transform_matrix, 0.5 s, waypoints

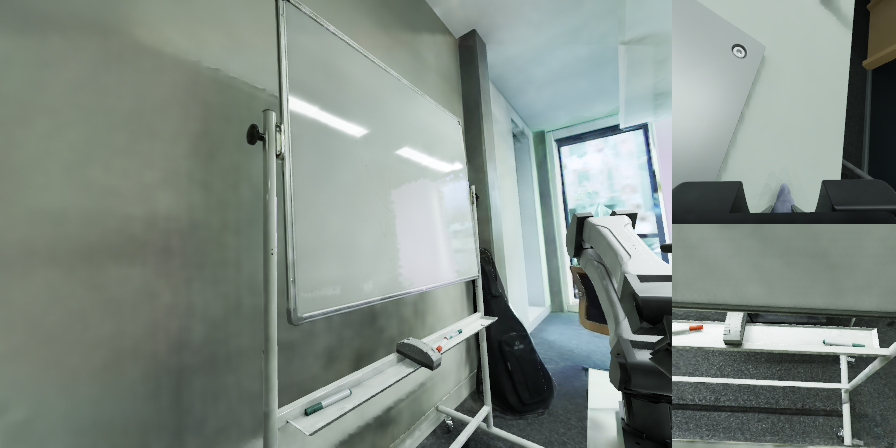R -120 185 96, -68 24 -69, -23 82 52, 15. Camera 39 686 392, 69 -72 10, -72 -70 -3
matrix: -0.692 -0.234 -0.683 -0.120 -0.517 0.820 0.243 0.185 0.503 0.522 -0.689 0.096; gripper: 0.015

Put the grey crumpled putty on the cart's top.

matrix: -0.719 -0.236 -0.653 -0.120 -0.476 0.853 0.216 0.194 0.506 0.466 -0.726 0.087; gripper: 0.011
